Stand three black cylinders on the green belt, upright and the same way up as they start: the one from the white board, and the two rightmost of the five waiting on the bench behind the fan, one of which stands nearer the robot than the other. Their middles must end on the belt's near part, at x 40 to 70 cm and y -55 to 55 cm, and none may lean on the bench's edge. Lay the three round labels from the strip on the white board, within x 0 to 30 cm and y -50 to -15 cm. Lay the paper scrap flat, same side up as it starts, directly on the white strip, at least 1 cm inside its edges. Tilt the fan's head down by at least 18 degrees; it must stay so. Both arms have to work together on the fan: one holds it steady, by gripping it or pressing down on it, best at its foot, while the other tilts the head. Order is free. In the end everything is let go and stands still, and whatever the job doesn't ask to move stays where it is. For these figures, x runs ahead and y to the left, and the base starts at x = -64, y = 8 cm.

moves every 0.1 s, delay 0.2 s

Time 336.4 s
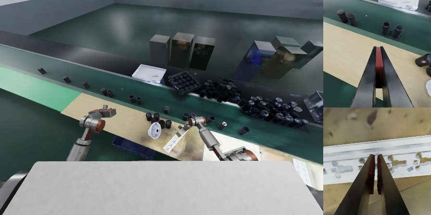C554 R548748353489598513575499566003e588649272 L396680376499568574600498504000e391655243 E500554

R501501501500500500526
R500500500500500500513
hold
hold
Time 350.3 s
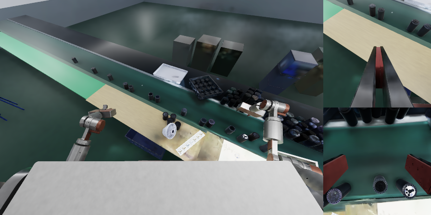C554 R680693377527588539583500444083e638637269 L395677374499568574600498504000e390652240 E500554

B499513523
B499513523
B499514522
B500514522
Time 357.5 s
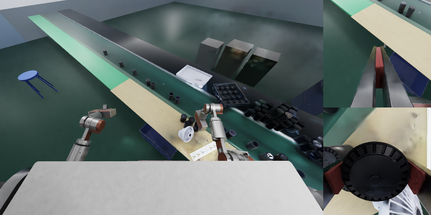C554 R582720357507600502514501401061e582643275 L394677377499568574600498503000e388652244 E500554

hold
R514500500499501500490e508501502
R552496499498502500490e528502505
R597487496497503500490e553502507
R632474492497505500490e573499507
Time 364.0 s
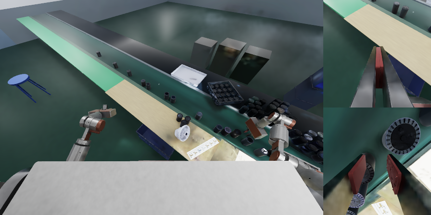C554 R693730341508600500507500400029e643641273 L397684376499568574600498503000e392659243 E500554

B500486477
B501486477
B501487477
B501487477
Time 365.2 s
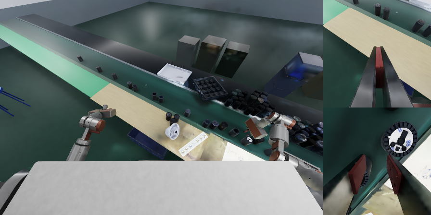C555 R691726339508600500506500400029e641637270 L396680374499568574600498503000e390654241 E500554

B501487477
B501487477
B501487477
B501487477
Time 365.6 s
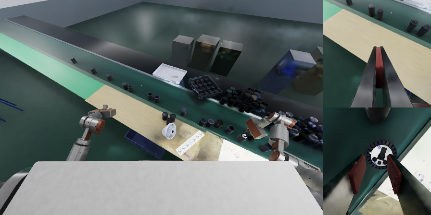C554 R692724337508600500506500400029e643634269 L397677375500568574600498503000e391652241 E500554

B501486478
B501487478
B501487477
B501487477
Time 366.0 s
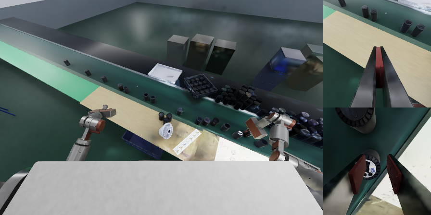C554 R684723339508600500505500400029e634634271 L390677378500568574600498502000e382652245 E500554

B501487477
B501486477
B501486477
B501486477
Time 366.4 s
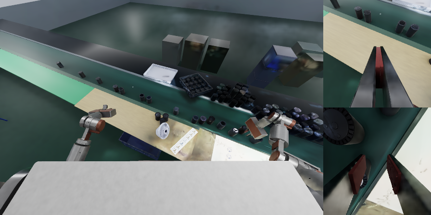C554 R690723341508600500506500400029e640634273 L395677377500568574600498503000e388651244 E500554

B501487477
B501490483
B501493489
B501496494
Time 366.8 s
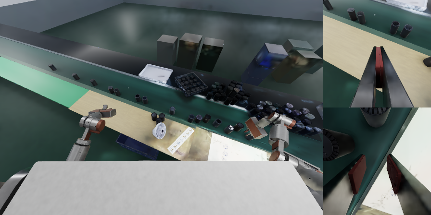C554 R691727340508600500507500400029e642638271 L396681375499568574600498503000e390656241 E500554

hold
hold
hold
hold
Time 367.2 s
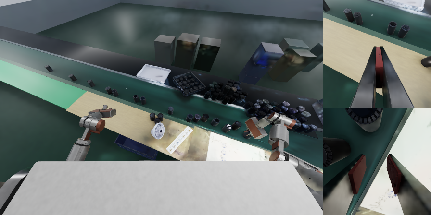C555 R688727336508600500506500400029e638638268 L393681373500568574600498503000e386655240 E500554

L503502502e500500501
L509507506501503500500e500500502
L519513511502506501500e500500503
L529519514502507501500e499500505
L538525516503509500500e499500507
L545530516504512500500e499500508
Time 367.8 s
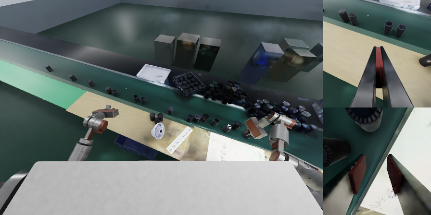C555 R688727336508600500506500400029e638638268 L399685376504567574600498497000e386655241 E500554

L552535514505514500500e500500509
L556539509505515500500e500499510
L559542503504516500500e500499511
L560543497504516500500e500499512
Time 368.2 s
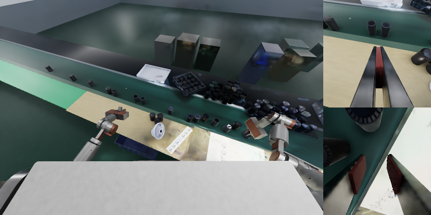C555 R688727336508600500506500400029e638638268 L419698382517562577598499479000e386655244 E500554

L559544490505516499500e500499512
L555545482505517499500e500499511
L550543476504517498500e500499511
L544540471503516498500e500498511
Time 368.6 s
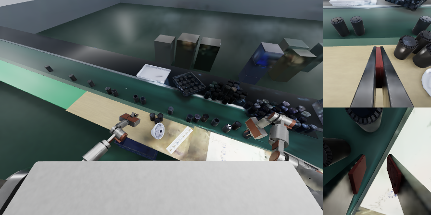C555 R688727336508600500506500400029e638638268 L444717379536556574590501456000e386655249 E500554

L537537468503515498500e500498510
L530533467503514498500e500499509
L523529468502512498500e500499508
L516524471501510498500e500499507
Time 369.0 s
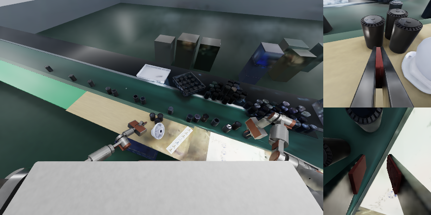C555 R688727336508600500506500400029e638638268 L462734367554551566577501436000e386654253 E500554

L511518476501508498500e500499506
L508513481501506499500e500499504
L504507489500504500500e500500502
L501503496e500500501
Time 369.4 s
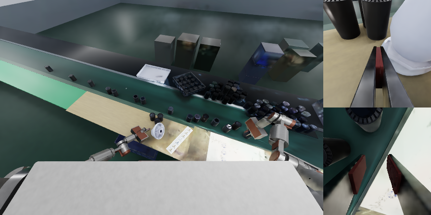C555 R688727336508600500506500400029e638638268 L469743355565549559567500426000e386653256 E500554

hold
hold
hold
hold
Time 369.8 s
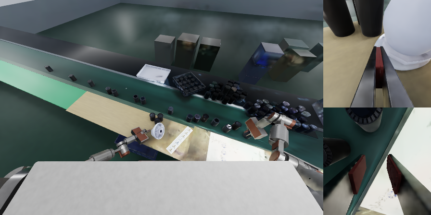C555 R688727336508600500506500400029e638638268 L470744353566549557565500424000e386653256 E500554

R497502501500501501500e500500501
R487507505501503504500e498500503
R473513508502506508500e496500504
R459517513503509512500e494500506
R447520517504513516500e492500508
R435521520504516519500e491500509
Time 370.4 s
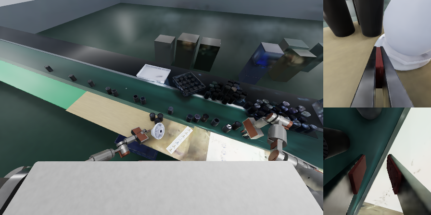C555 R680731338499600502499502400029e637638269 L470744353566549557565500424000e386653256 E500554

R424520522502519522500e489500511
R416516524501521525500e488498514
R409511526499524527500e486498514
R404505526496527529500e485498515
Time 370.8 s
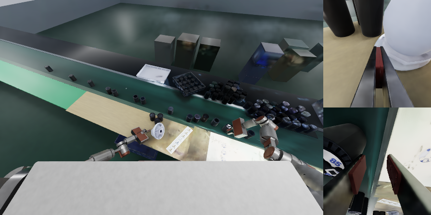C555 R651740346471595510472502404029e633637273 L470744353566549557565500424000e386653256 E500554

R401498527493529532500e484497516
R402492526489530533500e485495518
R404486526485531534500e483495517
R408483524482532534500e482496516
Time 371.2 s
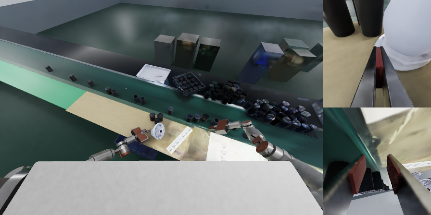C555 R611741357439576523440474424029e627636280 L470744353566549557565500424000e386653256 E500554

R416483519477531533500e481495516
R419481515474530534500e481493518
R426483510471529534500e479492520
R432486505468528532500e478491519
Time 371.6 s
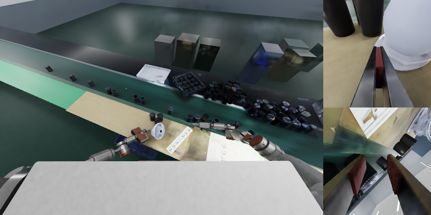C555 R573734367422549538440426472029e620634287 L470744353566549557565500424000e386653256 E500554

R436490499465525531500e481491517
R441491493464523530500e480492515
R444496485464521526500e483490515
R449499479463520524500e485489515
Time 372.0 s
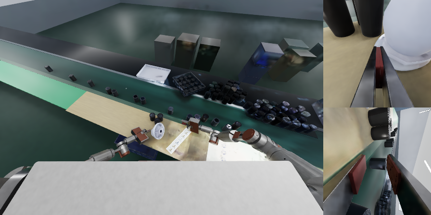C555 R545729368421532552483407533029e612630294 L470744353566549557565500424000e386653256 E500554

R453500473464518522500e484490513
R457502468466515519500e485491512
R462502465468513516500e486491510
R466502464470512514500e487492509
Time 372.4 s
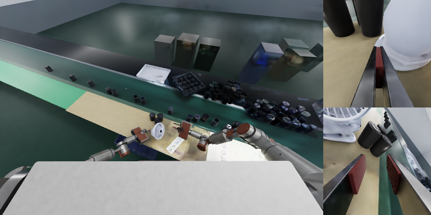C555 R524729358425535556528440575029e606626300 L470744353566549557565500424000e386653256 E500554

R471501465474510512500e489493508
R476500468478508509500e491494506
R482500473482506506500e493494506
R488500480487504504500e495496504
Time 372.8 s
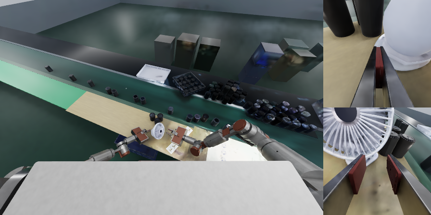C555 R511730344426543552550482585029e601623303 L470744353566549557565500424000e386653256 E500554

R493500488493502502500e497498502
R497500495e499500501
hold
hold
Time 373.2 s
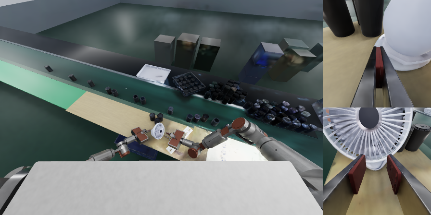C555 R506730336426547549555498584029e599622305 L470744353566549557565500424000e386653256 E500554

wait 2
L502502502
L504504503
L505503503
L504503503
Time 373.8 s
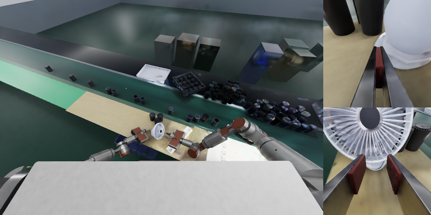C555 R506730336426547549555499584029e599622305 L469745354566549557565500424000e387653257 E500554

L504503503
L503503503
L503503502
L503503502
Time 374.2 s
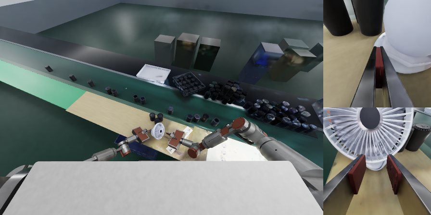C555 R506730336426547549555499584029e599621305 L471746355566549557565500424000e390653259 E500554

L503502502
L502501501
L501501501
L501501502
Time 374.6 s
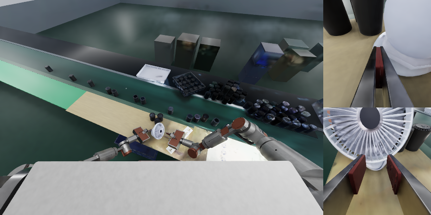C555 R506730336426547549555499584029e599621305 L472747355566549557565500424000e392653261 E500554

L502501502
L502502501
L502502501
L501501502
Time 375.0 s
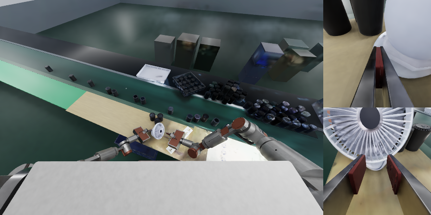C555 R506730336426547549555499584029e599621305 L473748356566549557565500424000e393653262 E500554

L501501502
L502501501
L501502500
L500502500
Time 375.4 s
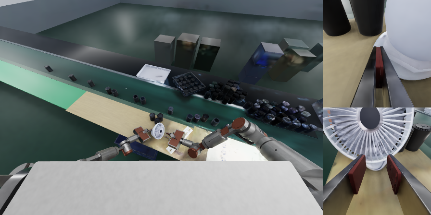C555 R506730336426547549555499584029e599621305 L473748356566549557565500424000e395652263 E500554

hold
L500502500
L499503499
L499502499
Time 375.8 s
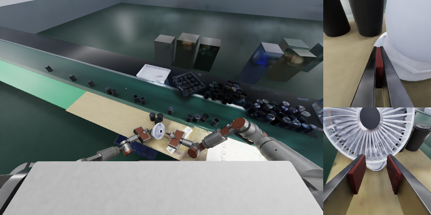C555 R506730336426547549555499584029e599621305 L474748357567548557565500424000e396652263 E500554

hold
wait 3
R495503501 L500502500
R490506502 L500502500
R491505501
